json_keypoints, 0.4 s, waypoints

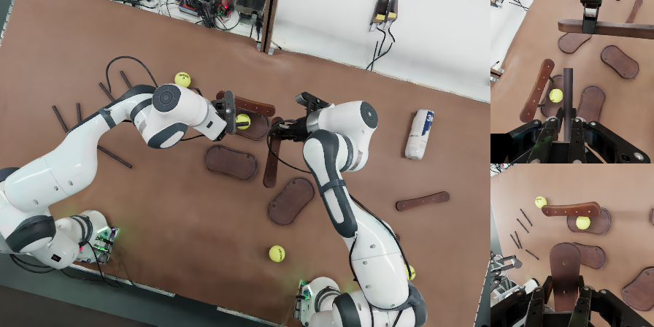R 546 -130 380, -18 53 -83, 4 -84 -55, 41. L 532 46 376, 9 -34 -94, -95 -31 2, 14. Camera 367 -64 1436, 6 1 -100, 28 -96 1
{"right": {"points": [567.5, -194.1, 479.2, 544.7, -104.9, 396.4, 547.4, -155.9, 363.2]}, "left": {"points": [521.8, 86.7, 487.9, 516.2, 40.7, 375.9, 548.4, 51.0, 375.2]}}

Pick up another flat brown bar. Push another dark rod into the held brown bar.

{"right": {"points": [585.0, -132.7, 507.7, 556.4, -52.5, 422.5, 561.7, -67.7, 409.0]}, "left": {"points": [523.1, 83.2, 489.2, 526.1, 42.4, 376.0, 545.5, 48.7, 376.1]}}
